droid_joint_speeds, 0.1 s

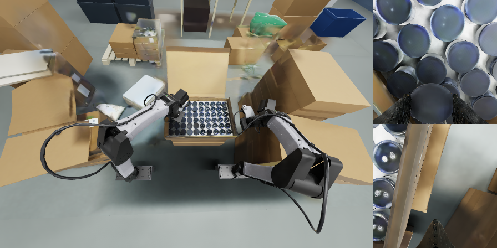R joints -17 87 54 -44 -9 -32, 293 -372 102, 26 8 -96, 27 -96 -1, 0. L joints -40 116 94 -60 -4 -11, 330 53 119, 16 -4 -99, -48 -88 -4, 39. Camera 57 -1 752, 34 -1 -94, -2 -100 1

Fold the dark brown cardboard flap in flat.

[0.00, 0.00, 0.00, 0.00, 0.00, 0.00, 1.00, -0.19, 0.47, 0.68, -0.23, 0.03, 0.10, 0.63]
